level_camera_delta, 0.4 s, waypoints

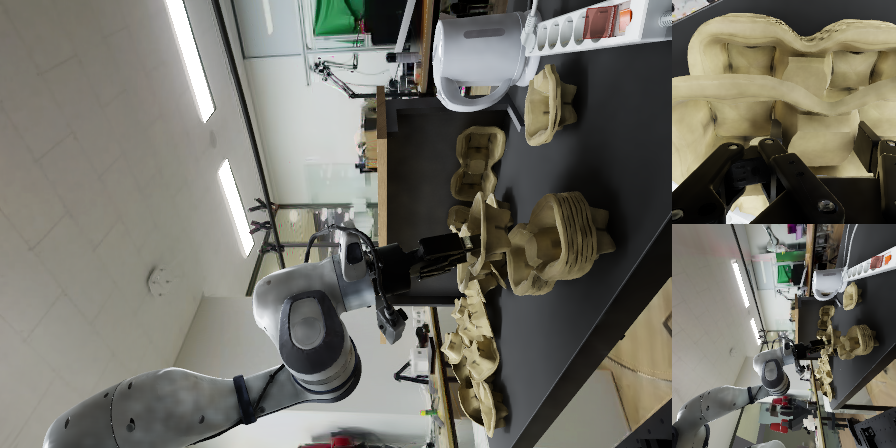R 619 149 -41, 6 97 -24, 97 0 26, 55. Camera 298, 99 -11 -13, 11 99 0

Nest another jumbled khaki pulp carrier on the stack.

R496543499499504498460
